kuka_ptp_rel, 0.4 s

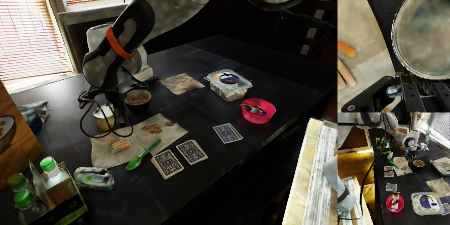R joints 24 54 -16 -84 17 134 142, 696 139 13, -1 0 -100, 66 -75 0, 15. Camera 209 495 486, 48 -64 -60, -82 -58 -3

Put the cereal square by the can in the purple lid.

PTP_REL {A1 1.28, A2 -3.07, A3 -0.38, A4 -4.25, A5 0.10, A6 1.10, A7 0.02}
GRIP(14.1)
